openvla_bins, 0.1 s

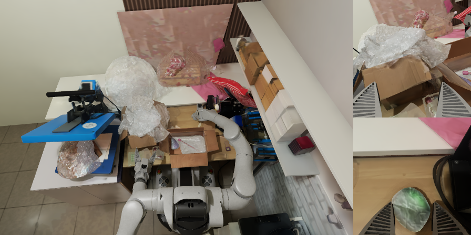R 177 -10 1613, -2 3 100, 100 -5 2, 75. L -208 230 1258, -1 -57 82, 96 21 16, 118. Camera 1359, -3 -56 -83

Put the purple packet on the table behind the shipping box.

128 127 124 128 128 128 179 128 128 128 128 128 128 252
